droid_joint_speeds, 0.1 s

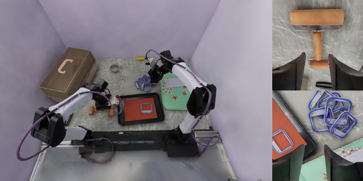R joints 17 102 89 -51 -26 -37, 377 -137 170, 25 54 -80, 87 -49 -6, 41. L joints -24 78 51 -56 11 61, 208 214 87, 3 -23 -97, -100 -8 -1, 43. Camera -120 9 862, 50 -3 -86, -2 -100 2

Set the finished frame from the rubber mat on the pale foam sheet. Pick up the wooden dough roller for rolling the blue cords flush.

[0.70, 0.07, -0.16, -0.23, 0.90, 1.42, 0.62, 0.03, 0.19, -0.17, 0.32, 0.00, 0.02, 0.54]
